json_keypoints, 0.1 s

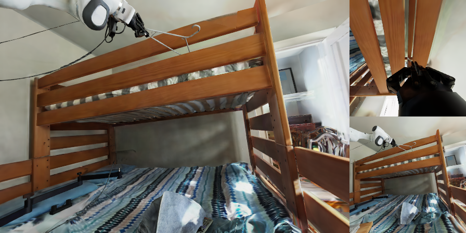R 425 -453 1067, 77 -64 -2, 2 -1 100, 8. Camera -276 -405 513, 97 -22 11, -21 -97 -10
{"arm": {"points": [332.9, -376.1, 1069.3, 424.9, -452.7, 1052.7, 425.4, -453.0, 1080.5]}}

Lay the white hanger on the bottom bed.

{"arm": {"points": [295.1, -356.8, 1064.2, 389.4, -430.4, 1050.7, 389.9, -430.7, 1070.7]}}
